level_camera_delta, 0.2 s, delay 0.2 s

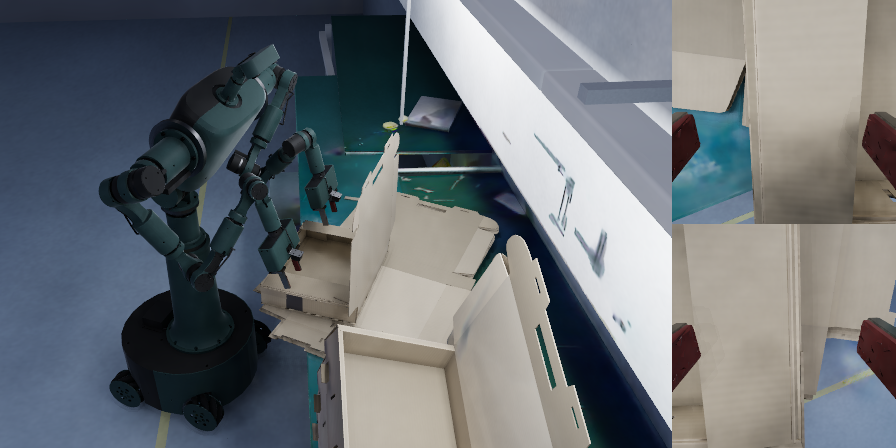R -124 1141 1410, 28 95 -9, -32 1 -95, 73. L -21 1140 1718, 22 97 -8, -33 0 -94, 73. Camera 1277, 0 56 83, 100 0 0

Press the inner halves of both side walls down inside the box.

R503500494500500500501 L505501503500500500501
